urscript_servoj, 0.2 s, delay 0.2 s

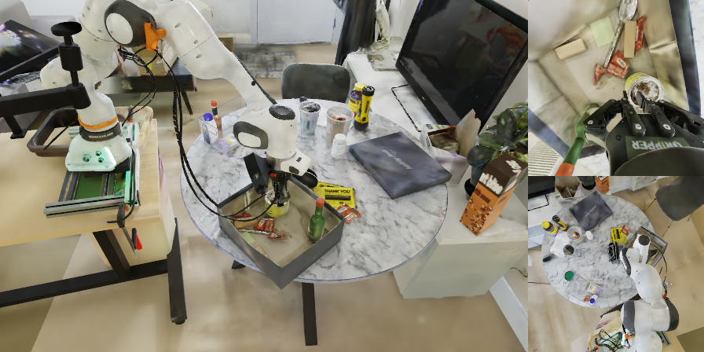R joints -34 40 1 -105 2 147 -36, 536 -353 87, 0 0 -100, -1 100 0, 27. Camera 307 -1080 907, 17 71 -68, 97 -24 -1
servoj([-0.5981, 0.6979, 0.0243, -1.8240, 0.0307, 2.5638, -0.6283])
rq_move(178)

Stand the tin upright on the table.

servoj([-0.5988, 0.7485, 0.0232, -1.7955, 0.0300, 2.5865, -0.6294])
